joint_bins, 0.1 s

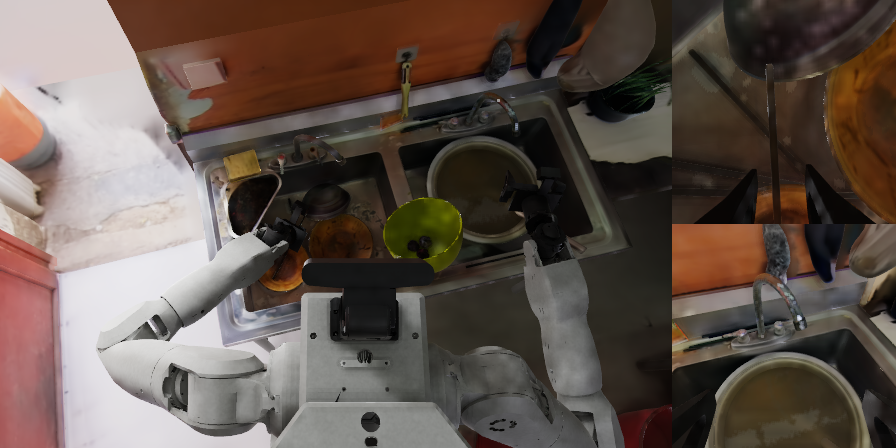R joints 26 -41 -22 131 -57 -38 -22, 498 -429 465, 93 -7 -37, -8 -100 -1, 89. L joints 15 48 -55 -103 62 44 -24, 473 156 108, 40 -22 -89, -49 -87 -1, 29. Camera -10 51 1558, 33 -1 -94, 0 -100 1

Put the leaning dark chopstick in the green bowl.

128 128 128 128 128 128 128 253 129 127 126 129 128 126 128 83
